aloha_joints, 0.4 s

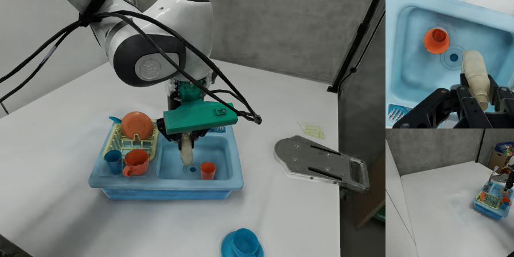R joints 4 36 -21 -114 29 148 -74, 594 -170 158, 8 4 -100, -62 79 -1, 28. Camera 211 -355 566, 70 31 -64, 42 -91 2
[0.074, 0.627, -0.367, -1.985, 0.505, 2.576, -1.293, 0.31]

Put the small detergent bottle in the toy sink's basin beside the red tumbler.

[0.025, 0.744, -0.302, -1.899, 0.565, 2.617, -1.315, 0.00]
